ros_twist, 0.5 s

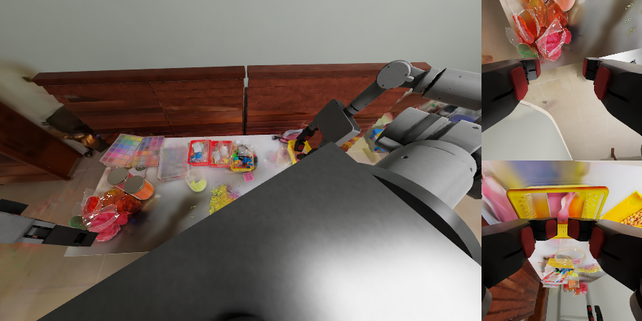R 358 -533 48, 16 34 -93, -90 44 1, 3. L 447 372 216, -1 2 -100, -71 -70 -1, 106. Base. Head -32 58. Camera 131 -31 726, 44 -28 -85, -53 -85 0

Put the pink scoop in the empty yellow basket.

right_twist: {linear: {x: 0.009, y: 0.000, z: -0.003}, angular: {x: 0.00, y: -0.02, z: 0.00}}
right_gripper: {position: 0.000}
left_twist: {linear: {x: 0.000, y: 0.000, z: 0.000}, angular: {x: 0.00, y: 0.00, z: 0.00}}
left_gripper: {position: 0.106}
cmd_vel: {linear: {x: 0.000, y: 0.000}, angular: {z: 0.000}}
head: {pan: 0.00, tilt: 0.00}
